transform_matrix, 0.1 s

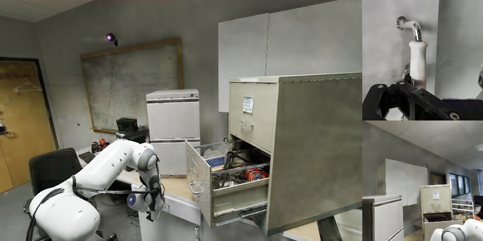R 613 193 -131, 68 4 -74, -73 -4 -68, 88. Camera -173 -562 784, 81 54 -23, 55 -84 -5
matrix: 0.058 -0.735 0.676 0.613 -0.998 -0.038 0.044 0.193 -0.007 -0.677 -0.736 -0.131; gripper: 0.088

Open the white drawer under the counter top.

matrix: 0.051 -0.794 0.606 0.546 -0.999 -0.041 0.030 0.190 0.001 -0.607 -0.795 -0.145
